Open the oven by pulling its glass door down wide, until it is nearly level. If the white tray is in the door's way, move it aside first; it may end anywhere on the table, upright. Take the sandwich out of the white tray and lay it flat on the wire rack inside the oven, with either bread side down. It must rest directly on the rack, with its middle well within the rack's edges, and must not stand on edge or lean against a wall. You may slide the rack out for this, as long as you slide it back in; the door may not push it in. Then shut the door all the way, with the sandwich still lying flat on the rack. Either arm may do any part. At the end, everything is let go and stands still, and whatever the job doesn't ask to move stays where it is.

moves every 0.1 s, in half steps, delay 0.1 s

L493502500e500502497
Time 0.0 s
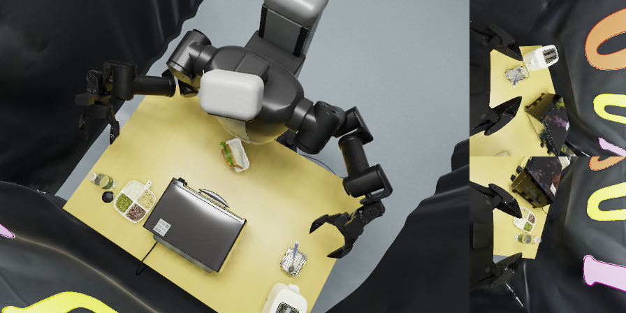C575 R367796334482558420402498520092e454790399 L574797238436559451442503581093e602777350

L473504500501506502500e499504491
L446510499502514503500e498510480
L420512501502522503500e495514469
L394514506504526502500e492516461
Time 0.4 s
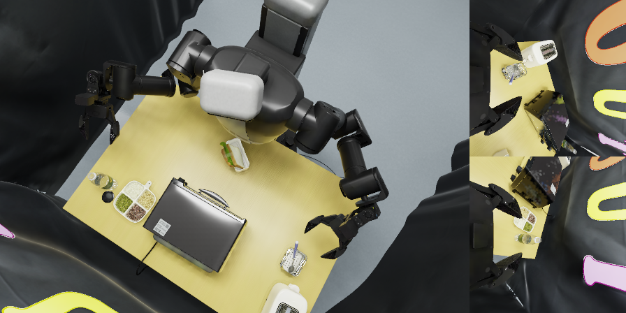C575 R367796334482558420402498520092e454790399 L565799238431559458448501586093e602779346

L374514513504532502500e492518454
L359510522504538502500e490518448
L354510532503540500500e487518443
L349508546502544499500e484518443
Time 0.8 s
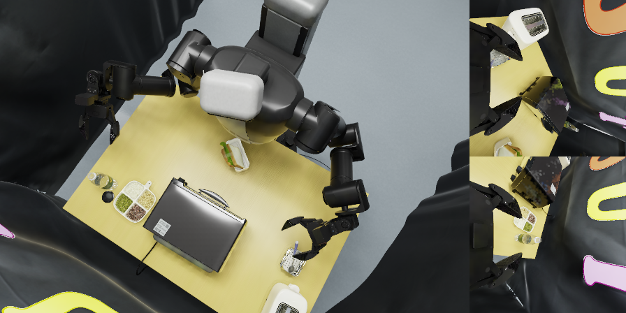C575 R367796334482558420402498520092e454790399 L539802242423560477470499595093e600782337

L351506559502546499500e484516440
L359504571499546496500e484512440
L373506580499546491500e484510440
L386506588499548491500e483506441
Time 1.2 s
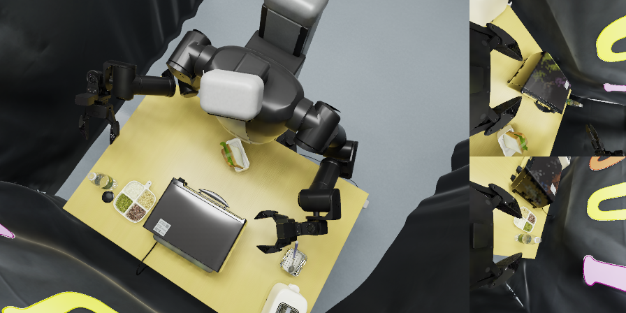C575 R367796334482558420402498520092e454790399 L511803255423563502501499600093e596785326

L400508591496546491500e484504443
L420512591495542489500e486502449
L437514591496538488500e489500454
L453516585496536488500e489498456
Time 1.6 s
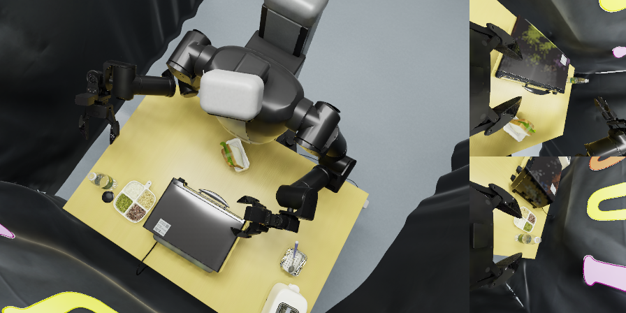C575 R367796334482558420402498520092e454790399 L495806273431569522530500595093e594785316

L466516576495532489500e491496463
L477516565495526489500e494496470
L487512554496522491500e494496475
L492510537495516493500e496496481
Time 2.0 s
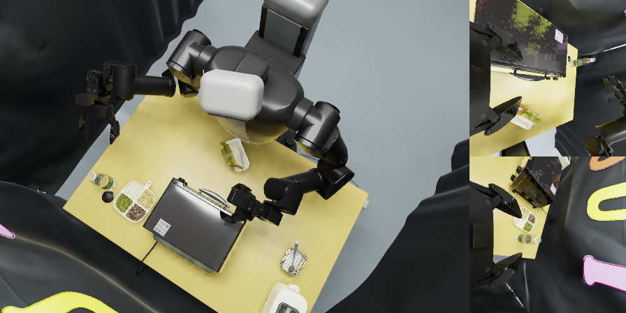C575 R367796334482558420402498520092e454790399 L490809286442575531548500588093e592785310

L498506521498508497500e499498488
L500502510e499498496
hold
hold
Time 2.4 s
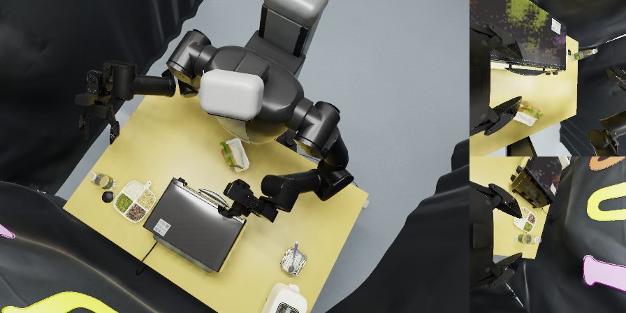C575 R367796334482558420402498520092e454790400 L489810289444576533551500586093e592785308

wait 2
R504506499503498500500e502500506
R513520498507494503500e508498519
R529538496513488505500e518494539
R553560495518482504500e526490558
R575578496521474505500e533484575
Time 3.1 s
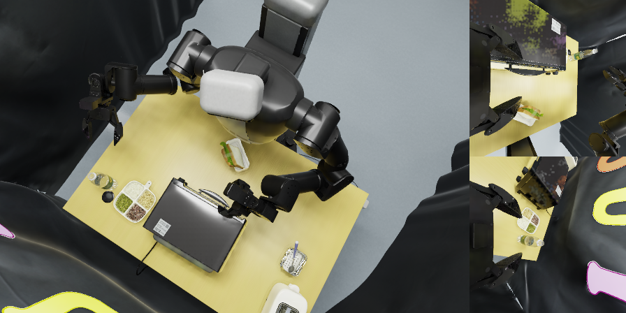C575 R372803333486563424401493513092e457788407 L489810289444576533551500586093e592785308

R599594498522470504500e540474587
R624604503522466499500e542462598
R653610509518464494500e546450602
R678608519515464490500e546438602
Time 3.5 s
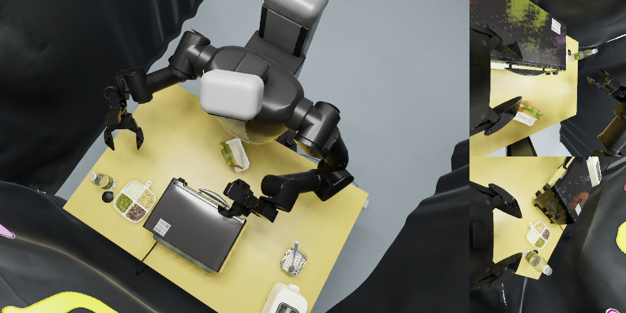C575 R395822332501573431401491489092e465781424 L489810289444576533551500586093e592785308

R703600530512466482500e545428601
R718584541507470475500e540418594
R727564550504474470500e535410588
R723542558503480466500e530406577
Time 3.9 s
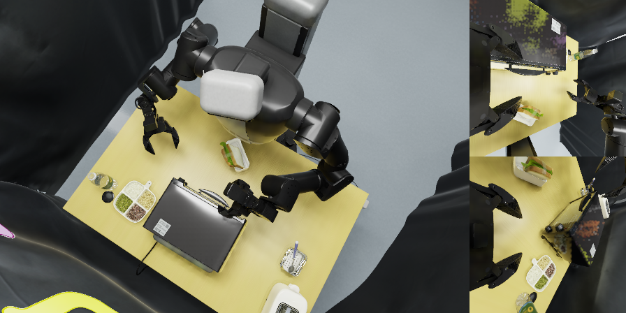C575 R437838338526573436405505468092e473766443 L489810289444576533551500586093e592785308

R712518561502488464500e525406566
R691498558501494467500e519408555
R666484554502498469500e514416544
R634478544502502472500e510430532
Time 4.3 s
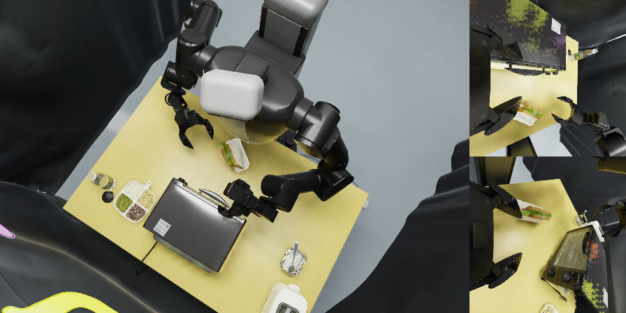C575 R475839349545565438411526463092e477750454 L489810289444576533551500586093e592785308

R596478532501504480500e506446523
R557486521502502489500e504468512
R524494510e501488504
R506498501
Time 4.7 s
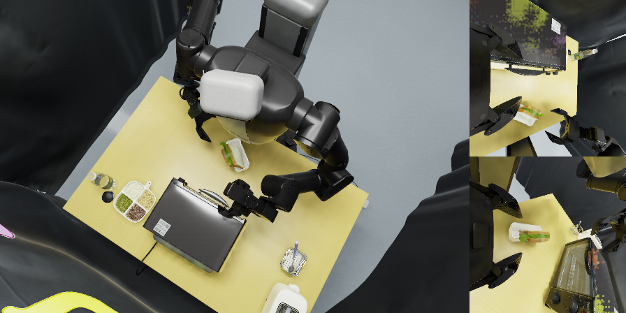C575 R488836353549561438413535465092e478741457 L489810289444576533551500586093e592785308

hold
hold
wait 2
R508506494499500498495 L492510499500500500460
R516514488499500498495 L485518496500500500460
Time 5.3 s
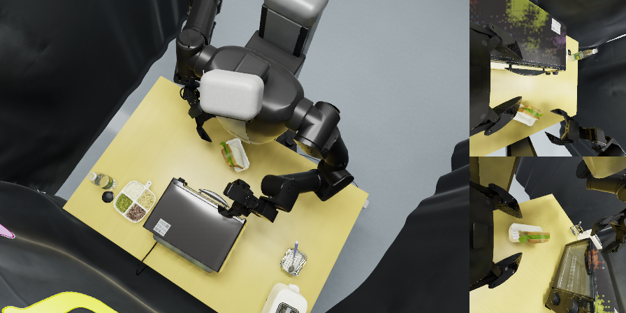C575 R489836353550560438413536465092e478742457 L489810289444576532551501586088e592784307

R518518484 L482522498502500499460e498496480
R518518484 L480522497500500500474e500494476
R512512489 L492516496499500498488
R511512487e489514495 L498514501500500497495
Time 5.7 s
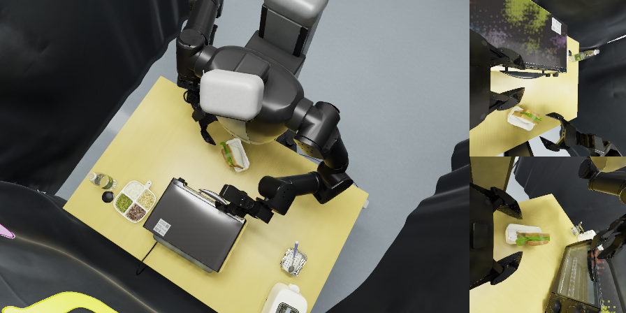C575 R493839350550560438414536465088e478745456 L485814288444576532550501586045e591784305

R511516485e488518494 L500514500
R516516481 L502516499
R516518481 L500516500e510494497
R513516481 L500516500e512494496
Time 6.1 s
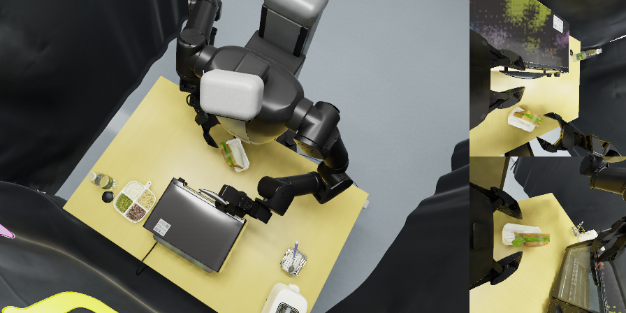C575 R495842347550560438413536465088e477749454 L485817288444577532550500586044e591784305

R512518482 L503510500
R512518479 L504506499
R512516482 L504506499
R510514483500500500488e489518491 L510508510495500503500
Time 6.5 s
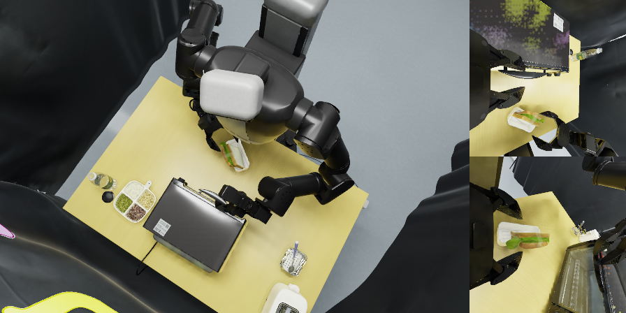C575 R498845344550560438413536465088e477753452 L485817288444577532551500586044e594783306

R510514483500500500488e487518492 L514510520489500505500
R511512485500498500490 L520512528491500504500
R507508493500500500460 L519514531493500505500
R499504496498500501460 L520516532492500506500
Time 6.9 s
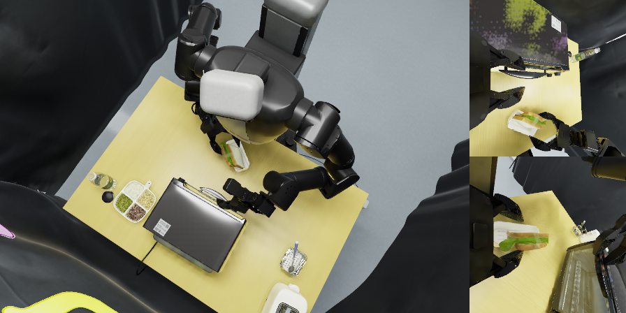C575 R500848341550560438414536465069e476756451 L487818291440576525550511586044e599782311

R499502498500500500460 L522518534491502504500
R500502500500500500460 L523518535492502503500
R500500497500500500461 L523520535492502503500
R500500497500500500462 L522520534494502502500
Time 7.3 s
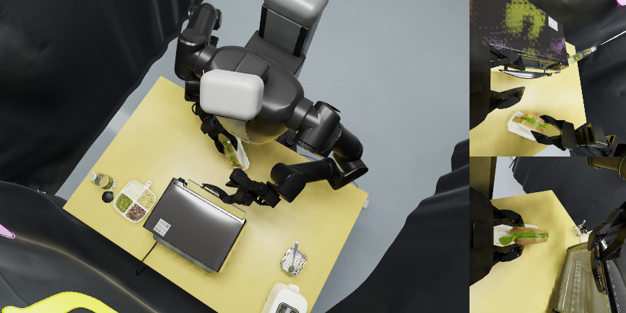C575 R500848341550560438413536465038e476756451 L489820295436574518549522584044e607779318

R500500500500500500463e488500501 L519516526
R500500500500500500463e487500502 L515514521502500499500
L513500518505500497505
L512488516508502494505
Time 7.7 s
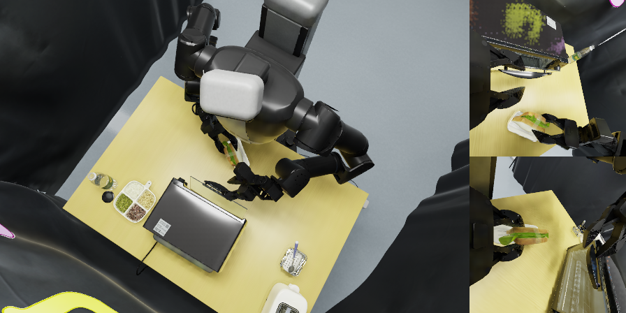C575 R500848341550560438414536465037e475756451 L491821298435574516548524584045e610776321

L506476513508502494500
L500474507507500495500
R497492500 L493478497508500497506
R496486498 L490482493509500496506
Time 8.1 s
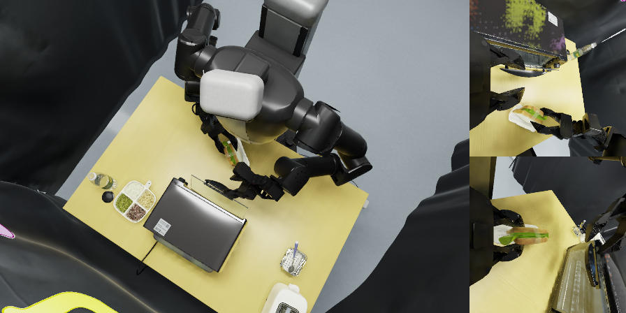C575 R500848341550560438414536465037e475756451 L492816300439576522550516585050e607778318

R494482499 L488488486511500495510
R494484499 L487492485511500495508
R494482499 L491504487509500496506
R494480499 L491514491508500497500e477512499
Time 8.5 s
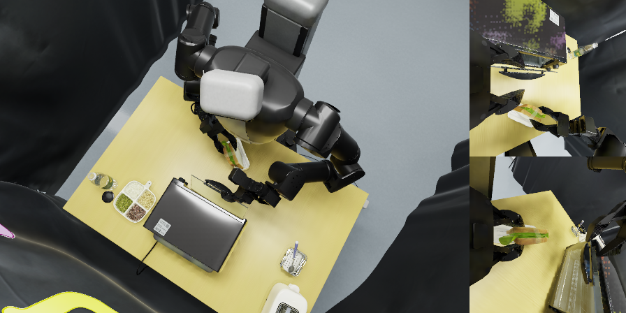C575 R499844340550560438413536465037e475755452 L490815298442576528551507586060e602781314

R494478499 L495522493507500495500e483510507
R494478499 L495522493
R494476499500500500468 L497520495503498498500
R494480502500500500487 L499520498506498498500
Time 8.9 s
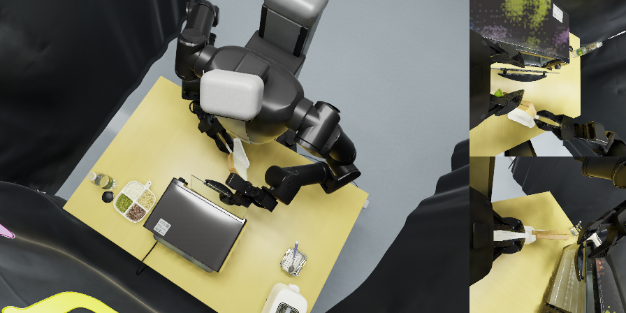C575 R498840340550560438413536465000e474753453 L490819297444577530551503586061e599783314

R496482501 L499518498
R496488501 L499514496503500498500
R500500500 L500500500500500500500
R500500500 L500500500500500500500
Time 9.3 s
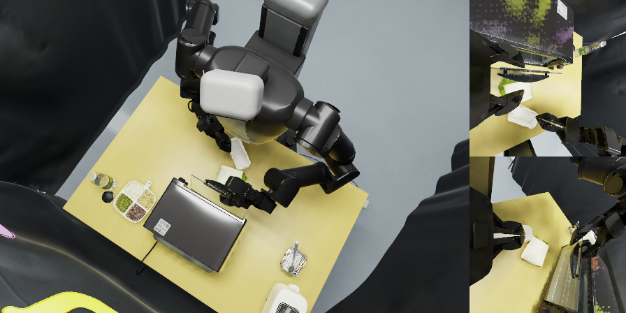C575 R497837340550560437413536465000e474752453 L490822296444577532550501586061e598783314

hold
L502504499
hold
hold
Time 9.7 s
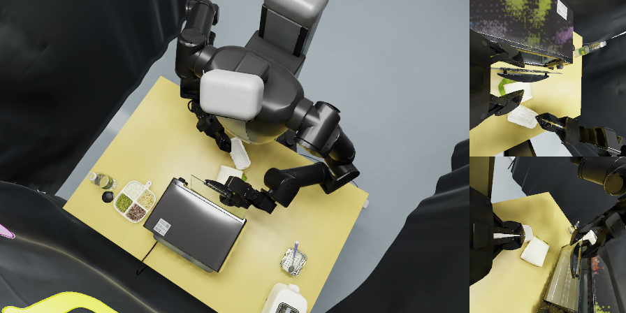C575 R497837340550560438413536465000e474753453 L490822296444577532551501586061e599783314

R503504490498494504514 L511500495
R508508480496488508508 L519500489
R510508473496486508506 L524502483
R512508472496486508500 L526502481
R510508476496488508500 L524502483
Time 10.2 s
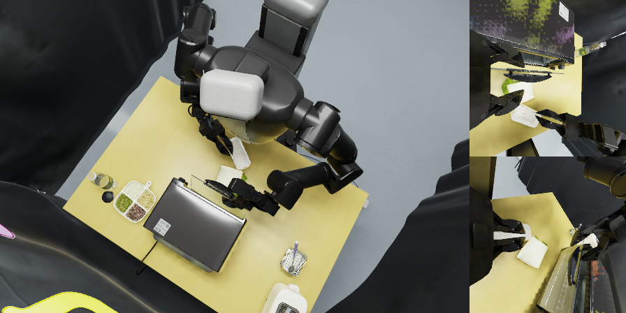C575 R498839335552562441415530457006e470758450 L494822294444576532551501586061e601781315

R510508476496488508507 L524504485
R510510476496486508507 L524502485
R510508473496486508505 L527502483
R510510473496486508500 L528502480
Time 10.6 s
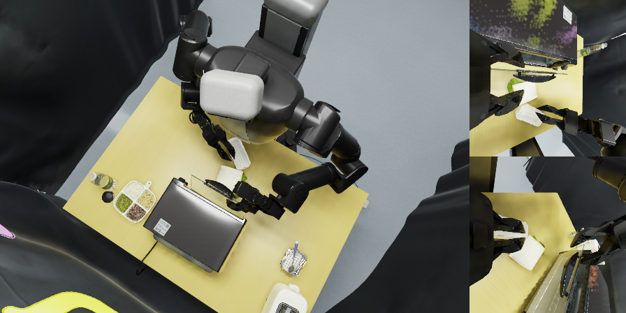C575 R500841330553563444418524449012e467764446 L498821291444576532551501586061e605779316

R510508476495488506500 L523504484
R510510476496488508506 L523504484
R510510476496486508506 L526502484
R512508472494486509505 L526502481
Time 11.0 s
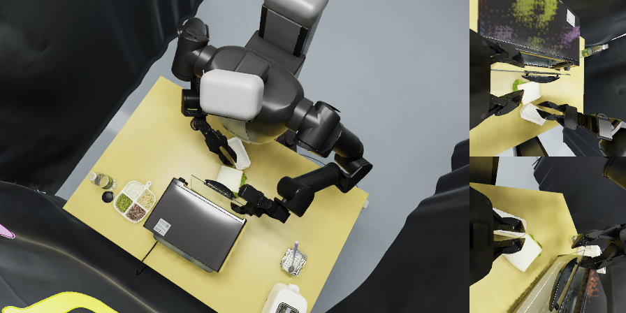C575 R502843325555564447422518440016e463770440 L502822288444576532551501586061e607778316

R508510477496488508500 L523502484
R511508477497488507508 L519500482502498499471
R507510475496486508507 L515500477502498499471
R510508473494486509505 L515498472500500500477
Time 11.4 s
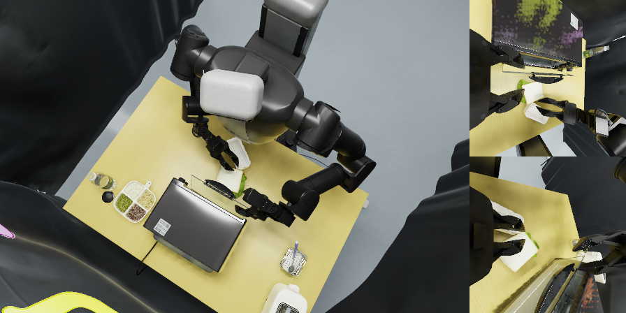C575 R504845321556566450427511433023e460775435 L506822285444576533550500586040e609776316

R510510473495486511500 L515496472500500500492
R511508477497488507500 L513498476
R510506473496488505507 L507500485
R510510473496486508507 L504500495
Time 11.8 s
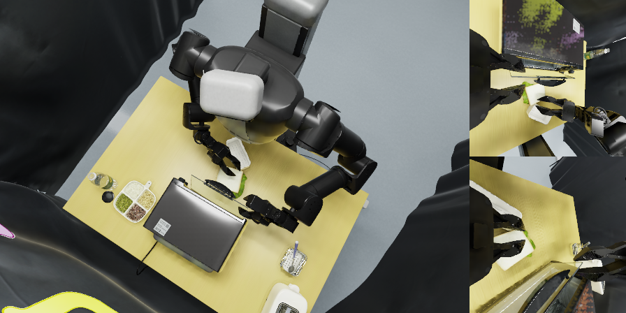C575 R505847316556568453432506426026e457779428 L508821280444576533550500586032e609776315

R512510472494486509506
R512508472494486509500
R510508476496488508500
R513508476496488508505 Le507494493
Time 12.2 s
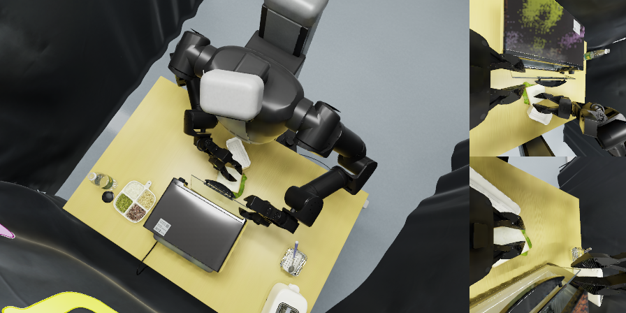C575 R507848311556570456440499420031e455783421 L508821280444576532550500586032e609776314

R515508477497488507505 Le506492491
R517506476496488505500
R514508478495490506500
R511508485496492505500
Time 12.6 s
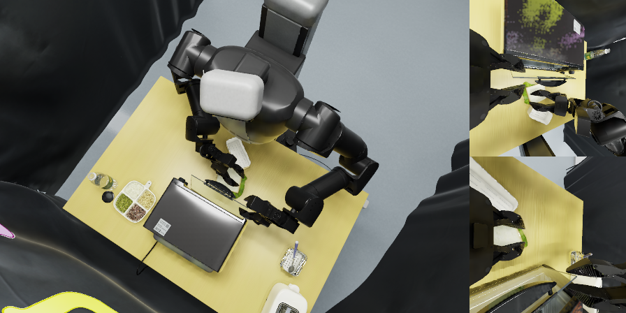C575 R510850307556572459446494416036e454785415 L508821280444576532550500586032e610775314

R515506490498492504500
R516504488498492504500
R517504490498492504500
R515504490498494504500
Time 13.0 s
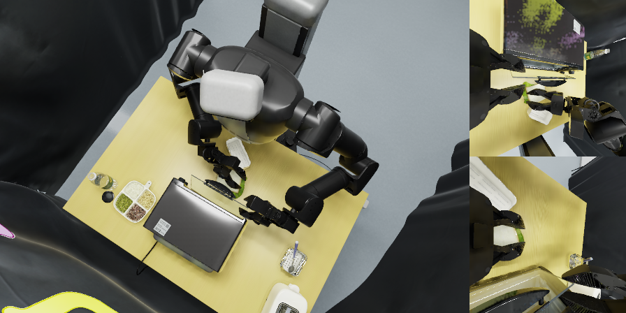C575 R512852305556573461451491413036e454787411 L508821280444576533550500586032e610775314

R513504491498494504500
R511502495
R509502496
R510502497498496501500
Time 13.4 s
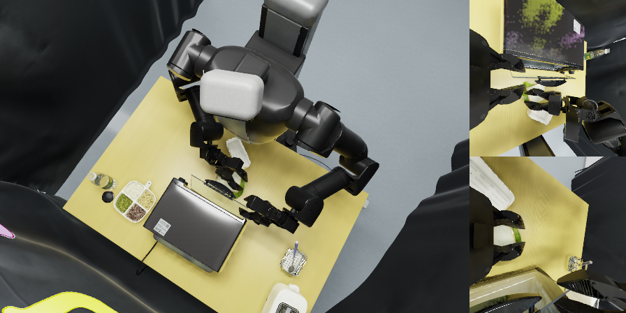C575 R514852304555574462454490412036e454788409 L508821280444576533550500586032e610775314

R510502497
R509502496500496503500
R509502496
R511502495
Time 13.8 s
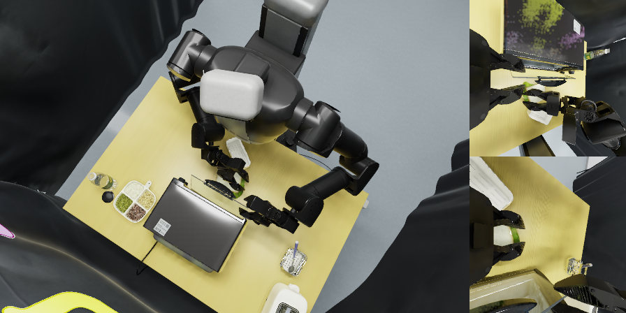C575 R516852303555575463456488411036e455788408 L508821280444576533550500586032e610775314

R509504499498498501500
R508502497
R508502497498498501500
R509502496498498501500
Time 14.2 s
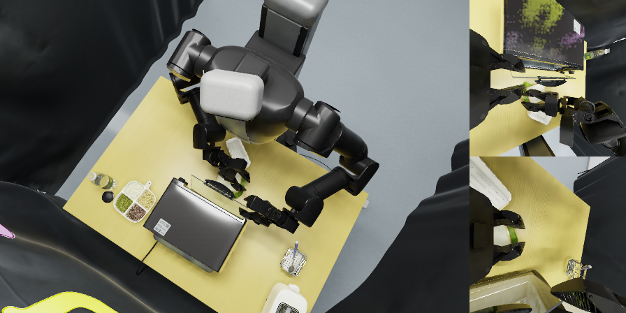C575 R517853303555575463457488410036e455788407 L508821280444576533550500586032e610775314

R509500496498496501500
R508500494
R508502494500498503500
R509502499
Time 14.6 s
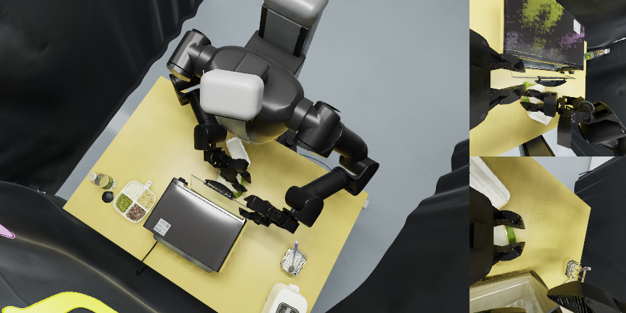C575 R518854302555575464459487410036e455789406 L508821280444576533550500586032e610775314

R507500500
Re492500496
Re492500496
hold
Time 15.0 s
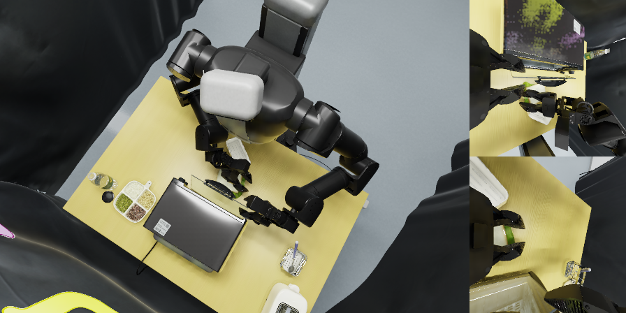C575 R519854302555576464459487410036e455789405 L508821280444576533550500586032e610775314

hold
hold
R503512498
R506524498
R507530500
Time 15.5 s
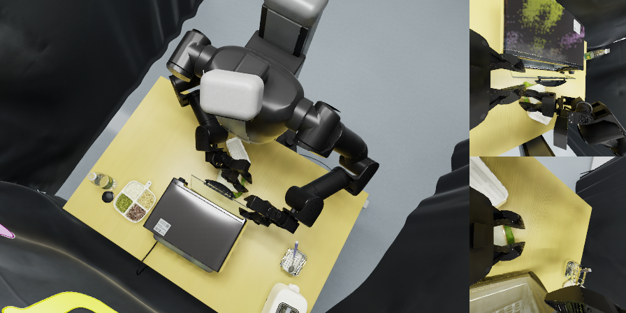C575 R519856302555576464459486410036e455789404 L508821280444576533550500586032e610775314

R506528498
R506528498
R506526498
R500518500
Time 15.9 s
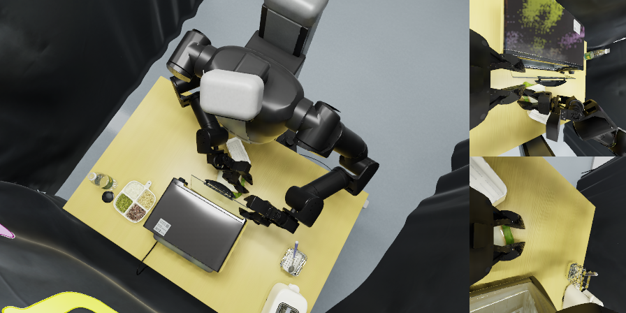C575 R520862302555576464459486410036e456789404 L508821280444576533550500586032e610775314

R493510500
R481504504
R470502506e472494505
R473500504e475494506
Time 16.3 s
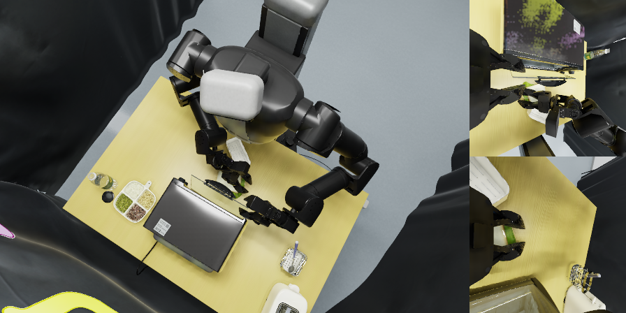C575 R518863303555575464459487410036e454789404 L508821280444576533550500586032e610775314

R475500503
R472500505500502500500
R476502505
R476504500500510500500
